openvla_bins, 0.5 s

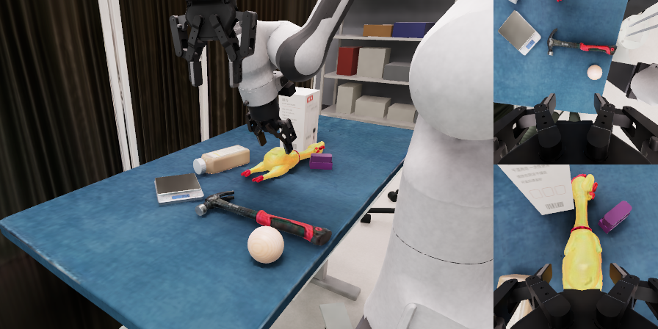R 78 -48 951, 28 74 61, 70 27 -66, 85. L -49 -135 546, 3 94 33, 90 12 -42, 58. Camera 390, 0 -92 -38

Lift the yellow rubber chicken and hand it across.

135 142 138 128 128 128 255 91 132 144 111 63 96 174
